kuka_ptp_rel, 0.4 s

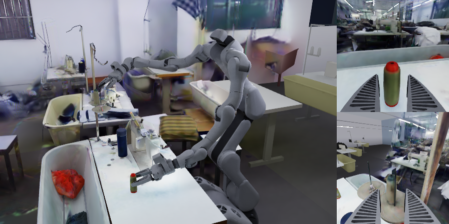R joints -16 -54 -12 -61 33 -18 62, 718 -373 442, 71 62 -34, 66 -75 1, 58. L joints 38 14 1 -38 -9 -19 -20, 675 292 69, 92 -19 -35, -20 -98 0, 67. Camera 970 1690 992, -32 -88 -34, -94 34 0

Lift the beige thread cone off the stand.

R: PTP_REL {A1 0.02, A2 -0.09, A3 -0.17, A4 0.02, A5 0.20, A6 0.05, A7 -0.09}
R: GRIP(57.7)
L: PTP_REL {A1 3.74, A2 0.72, A3 -0.42, A4 -8.75, A5 -0.56, A6 4.87, A7 0.64}
L: GRIP(67.7)
